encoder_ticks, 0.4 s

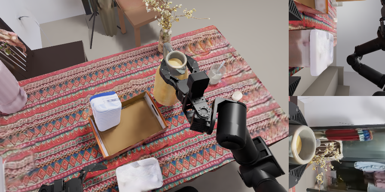R joints -23 -26 7 -135 -59 57 -56, 583 -227 353, 98 -11 -17, -11 -99 0, 75. L joints -64 61 -118 -80 67 -52 -61, 297 135 85, -17 -98 -14, -99 17 0, 108. Camera 222 31 925, 41 -16 -90, -37 -93 0
1785,1749,2133,507,1372,2699,1408,75,1324,2741,711,1136,2810,1459,1353,108

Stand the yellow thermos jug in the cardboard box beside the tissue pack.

1775,1769,2171,486,1353,2717,1403,40,1324,2741,711,1136,2810,1459,1353,108
